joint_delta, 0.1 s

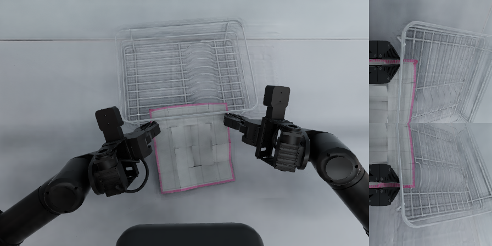R joints 4 -52 9 -133 -110 42 -53, 394 -161 79, 50 34 -79, 9 -93 -35, 9. L joints -7 46 -37 -139 100 20 74, 371 68 77, 55 -25 -80, 8 -93 34, 9. Camera 150 6 854, 29 -4 -96, -2 -100 4

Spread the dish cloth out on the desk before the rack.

R499500500501500501499513 L501501499500492498496512
